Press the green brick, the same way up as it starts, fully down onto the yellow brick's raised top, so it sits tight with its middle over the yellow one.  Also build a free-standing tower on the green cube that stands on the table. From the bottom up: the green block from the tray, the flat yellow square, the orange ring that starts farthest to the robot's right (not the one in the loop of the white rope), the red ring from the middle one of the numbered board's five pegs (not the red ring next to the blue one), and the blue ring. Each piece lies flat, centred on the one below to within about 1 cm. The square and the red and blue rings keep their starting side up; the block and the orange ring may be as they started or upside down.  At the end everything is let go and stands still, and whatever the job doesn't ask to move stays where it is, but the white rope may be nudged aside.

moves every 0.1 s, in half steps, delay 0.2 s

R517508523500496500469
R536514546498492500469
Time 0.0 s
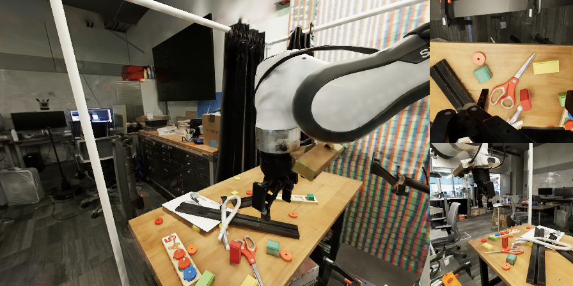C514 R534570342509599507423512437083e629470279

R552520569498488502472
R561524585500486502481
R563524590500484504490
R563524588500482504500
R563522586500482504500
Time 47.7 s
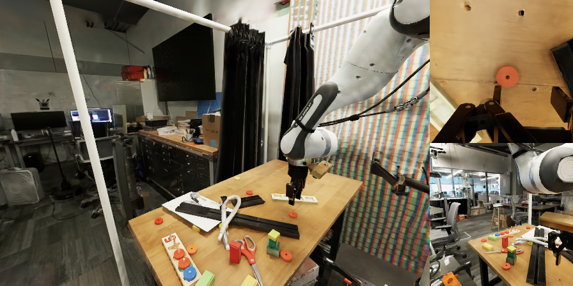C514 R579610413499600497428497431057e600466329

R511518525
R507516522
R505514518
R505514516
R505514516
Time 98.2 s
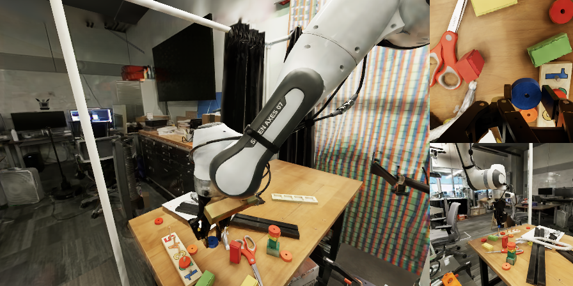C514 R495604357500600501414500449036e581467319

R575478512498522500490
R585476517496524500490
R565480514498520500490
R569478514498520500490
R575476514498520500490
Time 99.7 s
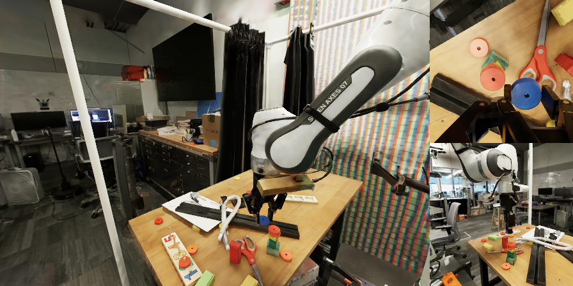C514 R535596369500600501401500483036e607462304

R528504508498510502490
R520504509498510502490
R516504509500508502490
R514504509500508502490
R513504511500508502490
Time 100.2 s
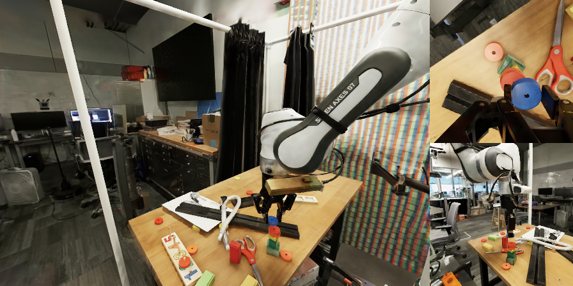C514 R541598369501600500401501488036e609462302

R513502511500508502490
R507500510502506504490
R504500508
R500498508
R498498506
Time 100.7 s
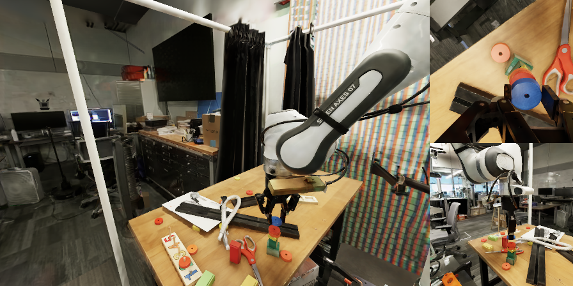C514 R544599370501600499400501492036e609462302

R496498508
R496498508
R496498506
R498500504
hold
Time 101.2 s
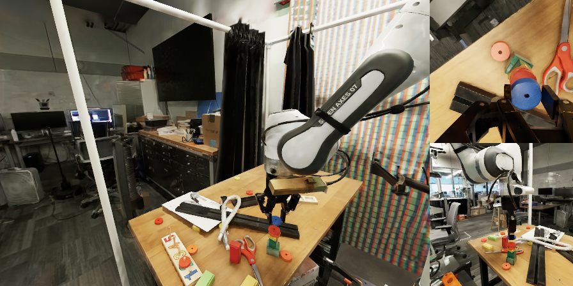C514 R544598371500600500400500492036e609462301

hold
hold
hold
R498510498
R496518496
R496524496
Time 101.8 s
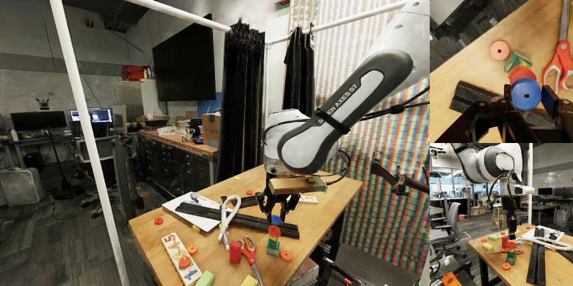C514 R544598371499600500400499493036e609462301

R496524496
R496526496
R494526498
R494524498
R494522498
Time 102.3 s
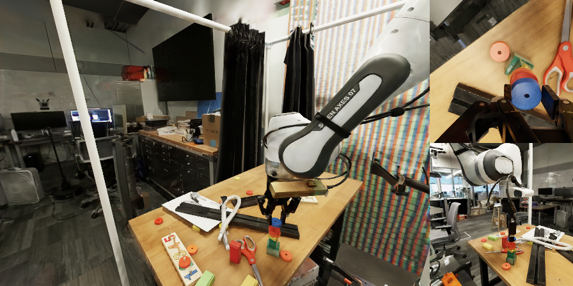C514 R545601370499600501400499493036e608462303

R494520498
R494518500
R494516500
R494512498
R496510498
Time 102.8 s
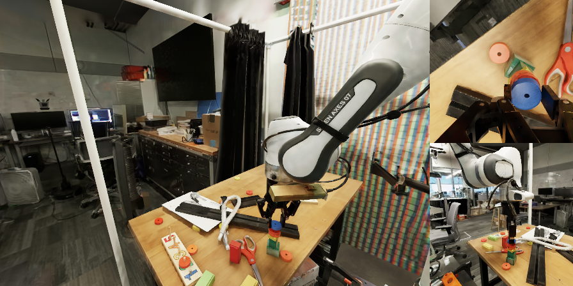C514 R544603370499600500400499493036e607462305

R496508498
R496508500
R496508500
R496506500
R496502500
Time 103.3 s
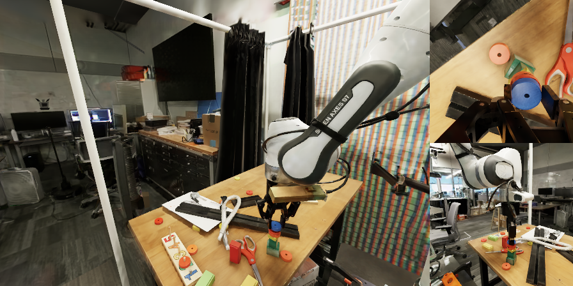C514 R544604370499600500400499493036e606462305

R496500502
R496498504
R498496504
R498496504
hold
hold
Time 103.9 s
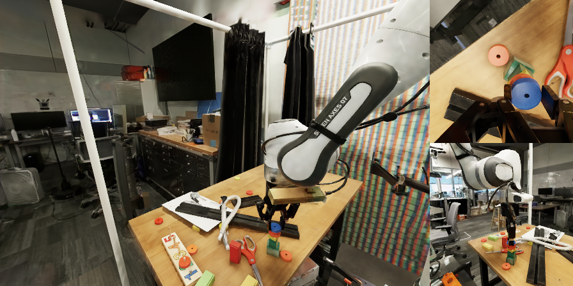C514 R544605370499600500400499493036e605462306

hold
hold
hold
R502500500498500498516
R502500500498500498516
R502500500498500498516
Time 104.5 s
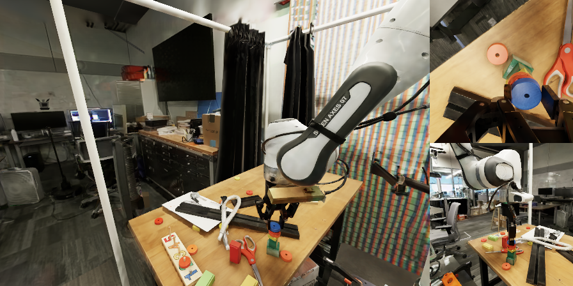C514 R544604370499600500400499493036e605462306

R502500498498500498510
hold
hold
hold
hold
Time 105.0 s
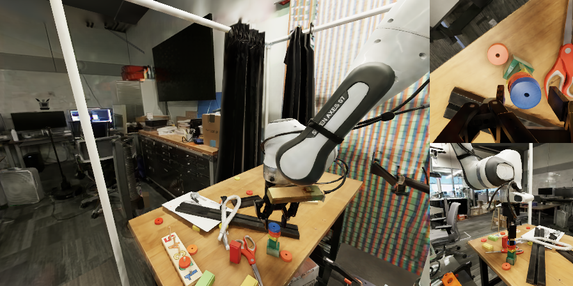C514 R544605370500600500400500493051e605462307

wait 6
R502492500
R502486500
R500468500
R500450500
R477442489502508502500
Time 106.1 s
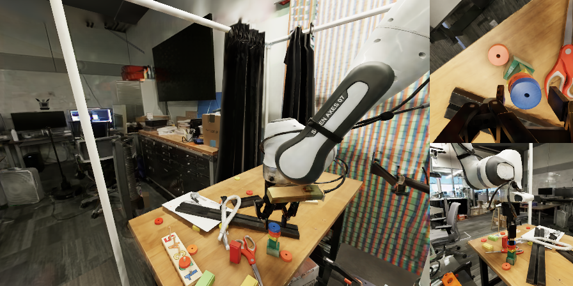C514 R544604370501600499400501493051e605462306

R453440475504518502500
R440448465502522502500
R426472454500524502500
R419492451500524504500
R415508449498526504500
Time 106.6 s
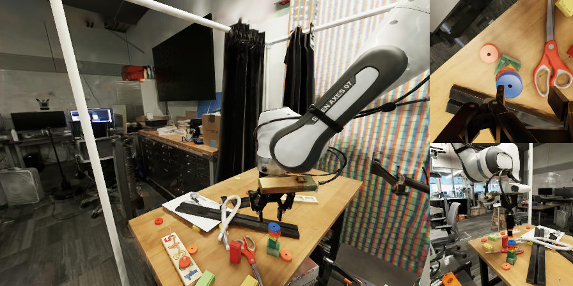C514 R536595368501600501400501502051e607462302

R434514462496520502500
R430520466496520502500
R422522466496522504500
R410524461498526504500
R426520470498518504500
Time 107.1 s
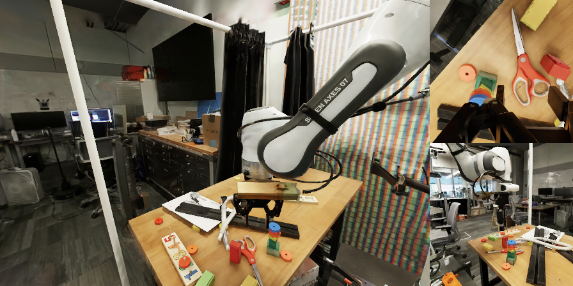C514 R526596361502600501401502514051e603462303

R422522470498520506500
R418524469500522506500
R408526465500524504500
R427524474500518504500
R423526474500518504500
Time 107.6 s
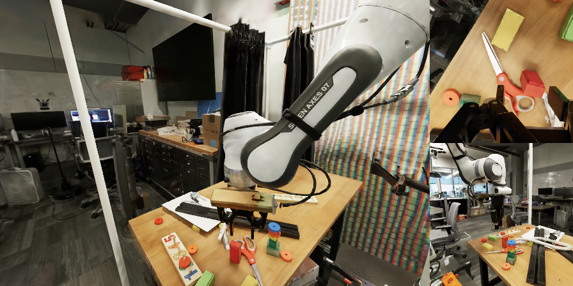C514 R512599353502600500404502529051e594463309

R419528474502520504500
R413530471502522504500
R425526474502516504500
R433530476500514504500
R443530483500514504500
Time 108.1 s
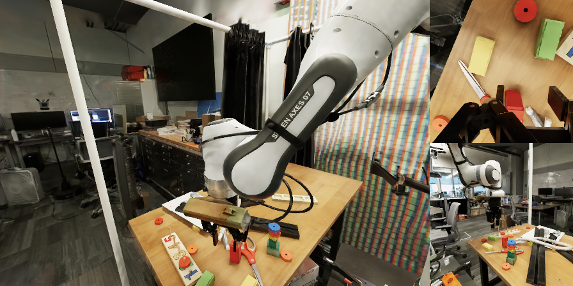C514 R501602348502600500408502540051e587465314

R449530485500512504500
R453526485500510504500
R459524488502508504500
R463520488502506506500
R466518490502506506500
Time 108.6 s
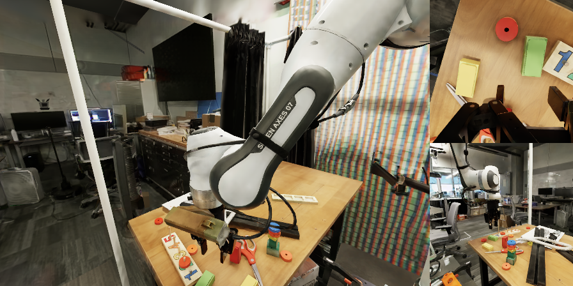C514 R493606345502600499412502548051e580467319

R470516490502504506500
R470514492502504504500
R470514492502504504500
R476512495
R482510497
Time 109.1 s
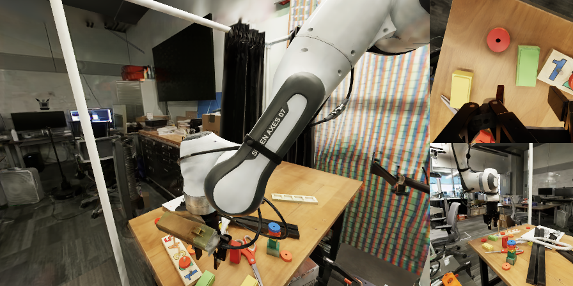C514 R489608343502600499414502552051e577469321

R486506499
R488504501
R490504501
R492504502
R494504500
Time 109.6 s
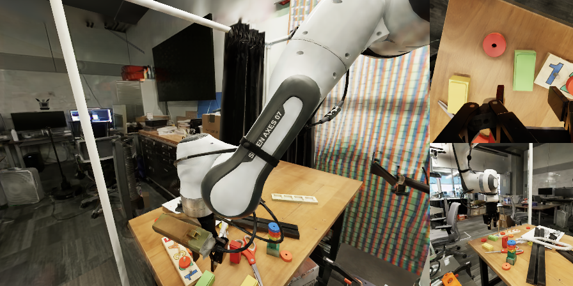C514 R488609342501600499415502552051e575470322

hold
hold
hold
hold
hold
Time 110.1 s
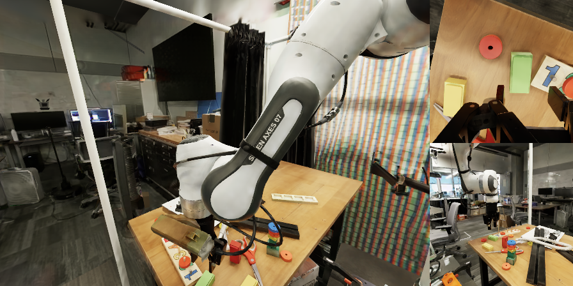C514 R487610342500600500415500552051e574470322

R500524500
R498542500
R498548498
R498552498
R498546498
R496540500
R496532500
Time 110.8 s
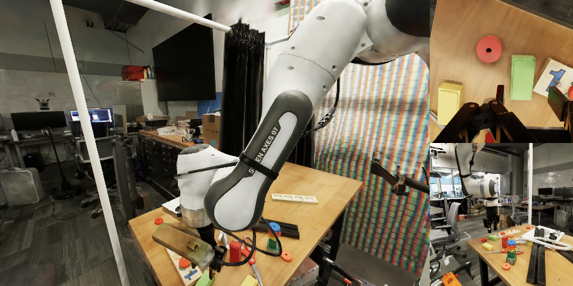C514 R487616342500600500415500552051e571472325

R494524500
R494520500
R494518502
R494518502
R494516502
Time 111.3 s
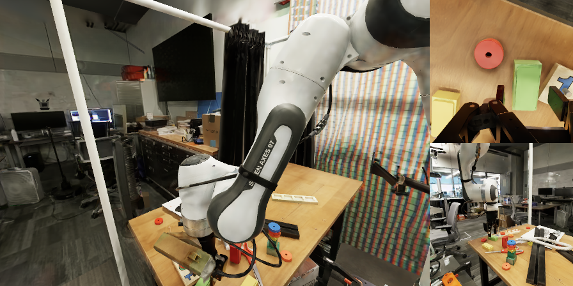C514 R487622342500600500415500552051e568475327

R494516502
R494510502
R496506502
R496502502
R496500502
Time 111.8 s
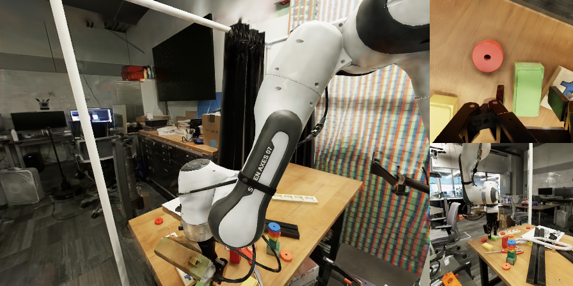C514 R487625342500600500415500552051e566476328

R496500500
R496500500
R496500500
hold
hold
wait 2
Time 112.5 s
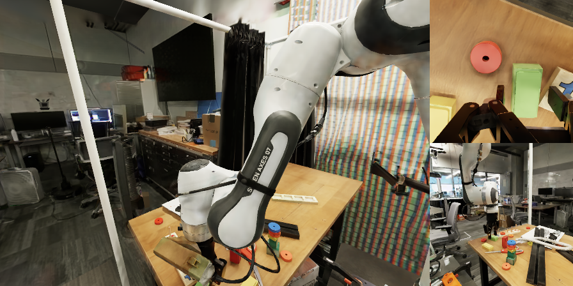C514 R486625342500600500415500552051e565476328

hold
R500498500500500500460
R500498500500500500460
R500498500500500500460
R500498500500500500461
R502498500500500500468
R502500500500500500469
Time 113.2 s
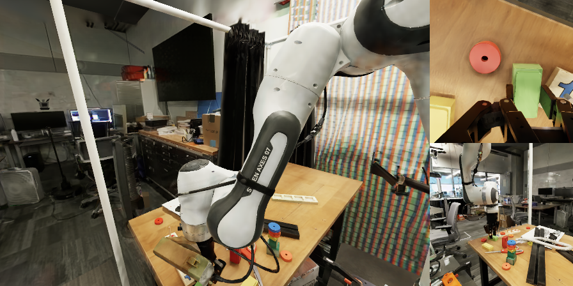C514 R486625342500600500415500552031e565476328

R502492500500500500469
R502486500
R502470500
R502454500
R530420496500506500490
R559390489498512498490
R593402485498512496490
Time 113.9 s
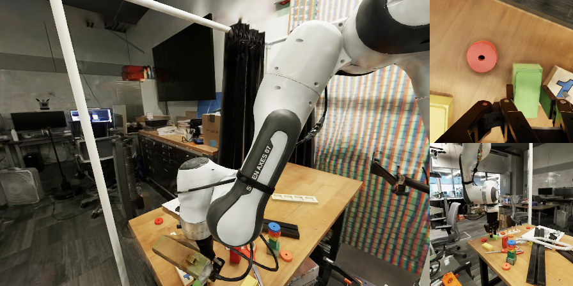C514 R485623343499600501415499553031e567475327

R619428483500510496490
R631458481500508496490
R617478480498506496490
R603492484
R585500487498504500490
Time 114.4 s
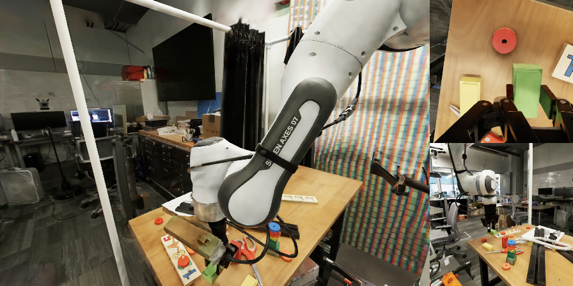C514 R496611341500600501420499560031e579468319

R573506490
R561508491500502502490
R552506493
R544502494500502504490
R540500496
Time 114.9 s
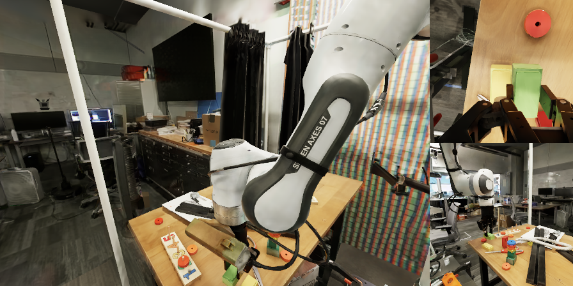C514 R508613339501600500422501563031e585465314

R538500496
R538500498
R538500498500500502490
R532498500
R526496499
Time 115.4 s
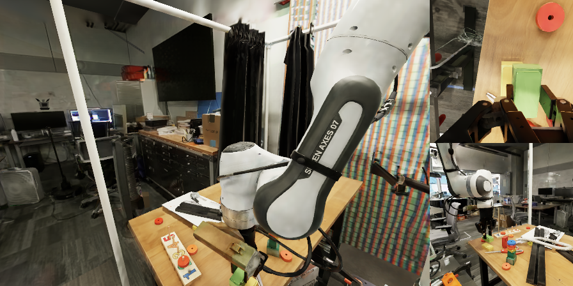C514 R512614338501600500423500564031e587465313

R522496501
R518494501
R518494501
R518494501
R516496501
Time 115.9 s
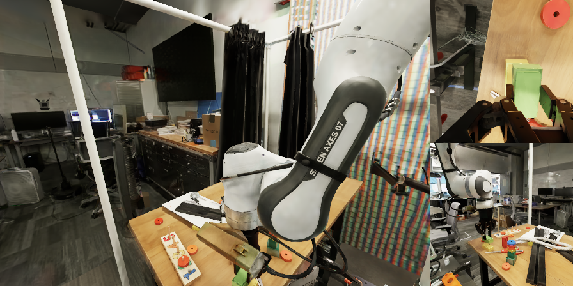C514 R513614338500600500423500564031e588464312

R512496501
R506498498
hold
hold
hold
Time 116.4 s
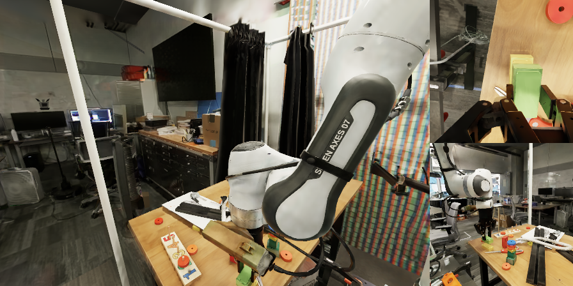C514 R516613338500600500423499564031e590464311

hold
hold
hold
hold
hold
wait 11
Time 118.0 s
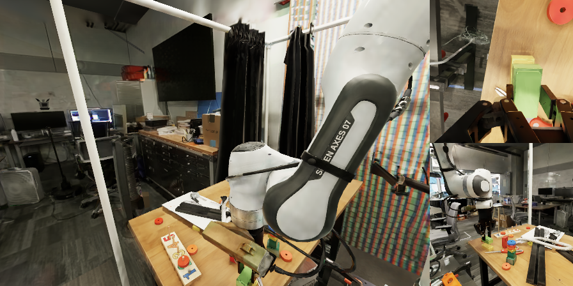C514 R516614338500600500423500564031e590464311

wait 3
R502508502e494502508
R502526502500502500490e479506521
R502534500e470510528
R502530498e475508525
R502522496
